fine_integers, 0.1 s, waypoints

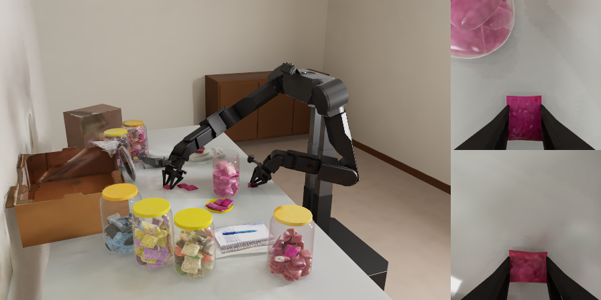R 653 -59 13, 47 30 -83, 52 -85 0, 39. L 279 49 13, 61 -22 -76, -34 -94 0, 33. Camera 981 1630 809, -32 -88 -34, -94 34 0
65296,-5924,1345,-27515,-7753,-8375,3854,27893,4925,1323,28012,-4866,10221,3286

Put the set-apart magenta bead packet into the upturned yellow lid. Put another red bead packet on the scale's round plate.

63976,-6844,6204,-27509,-7873,-8155,2902,27918,6144,5659,28022,-5015,10201,2315
